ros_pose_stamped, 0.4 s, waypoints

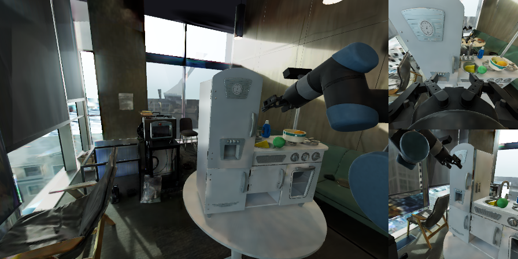R 468 -58 701, 84 -22 -50, -25 -97 0, 85. Camera 49 492 754, 88 -41 -23, -41 -91 3
pose: {position: {x: 0.4677, y: -0.0578, z: 0.7009}, orientation: {x: 0.860, y: -0.110, z: 0.494, w: 0.065}}
gripper: {position: 0.0849}

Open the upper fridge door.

pose: {position: {x: 0.5754, y: -0.0812, z: 0.6126}, orientation: {x: 0.832, y: -0.183, z: 0.511, w: 0.113}}
gripper: {position: 0.0377}
